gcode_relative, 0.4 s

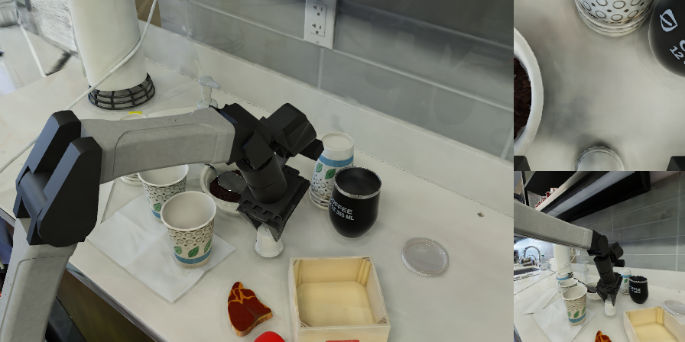R 452 -28 48, 40 10 -91, 23 -97 0, 32. Camera 41 -487 696, 50 59 -64, 77 -64 0

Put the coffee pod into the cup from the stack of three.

G91 G1 X-9.6 Y29.9 Z71.9 A-0.3 B-4.5 C0.1 S28.4
